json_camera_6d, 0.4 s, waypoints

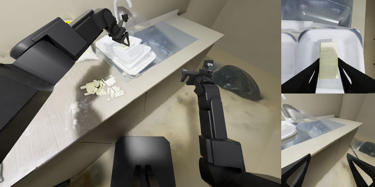R 293 -130 513, 1 -71 71, 100 0 0, 99. L -93 -312 557, 44 24 87, 72 49 -50, 48. Base. Camera 461, 0 -50 -87
{"right": {"position": [0.293, -0.130, 0.513], "rotation": [0.001, -0.709, -0.705, 1.000, 0.004, -0.004], "gripper": 0.099}, "left": {"position": [-0.093, -0.312, 0.557], "rotation": [0.541, -0.840, -0.041, 0.717, 0.486, -0.499], "gripper": 0.048}, "base": [0.000, 0.000, 0.000]}

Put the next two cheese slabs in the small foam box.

{"right": {"position": [0.293, -0.130, 0.513], "rotation": [-0.001, -0.710, -0.704, 1.000, 0.004, -0.005], "gripper": 0.099}, "left": {"position": [-0.088, -0.309, 0.560], "rotation": [0.549, -0.835, -0.041, 0.711, 0.492, -0.501], "gripper": 0.070}, "base": [0.000, 0.000, 0.000]}
